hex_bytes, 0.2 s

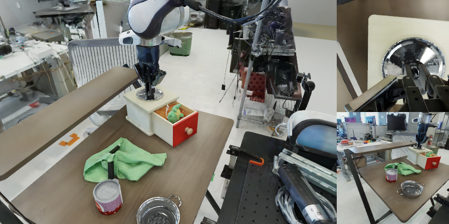R -66 396 730, 0 100 0, 75 0 -66, 17. Camera 528, 0 56 83, 100 0 0

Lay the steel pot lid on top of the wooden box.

801802805800800800FFF
